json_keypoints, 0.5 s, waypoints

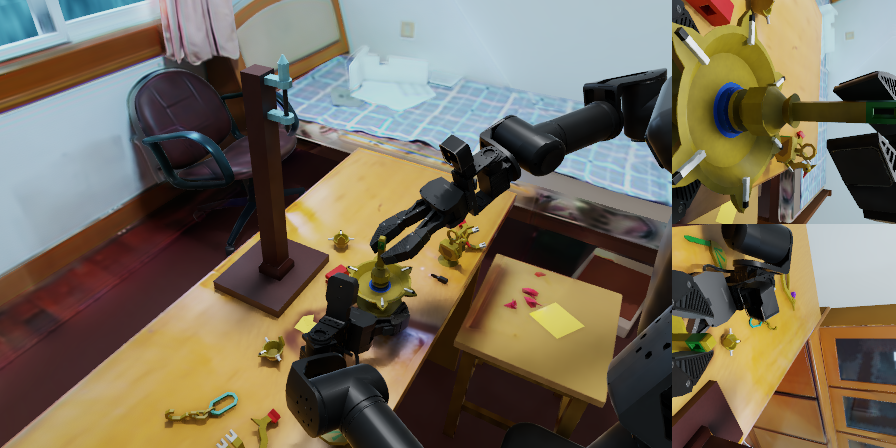R 449 -20 177, 42 80 -42, 89 -46 -1, 31. L 454 -41 33, 8 -94 -35, -100 -9 2, 91. Camera 149 592 760, 43 -66 -61, -84 -55 0
{"right": {"points": [399.3, -116.3, 228.4, 426.5, -7.9, 177.8, 471.9, -31.7, 177.2]}, "left": {"points": [444.6, 71.5, 74.4, 398.3, -45.7, 34.0, 509.0, -35.8, 31.7]}}

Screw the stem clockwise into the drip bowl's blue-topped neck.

{"right": {"points": [442.1, -131.6, 229.0, 429.1, -20.7, 178.3, 479.5, -26.3, 178.3]}, "left": {"points": [444.5, 71.5, 74.2, 418.6, -43.8, 33.5, 488.5, -37.6, 32.1]}}
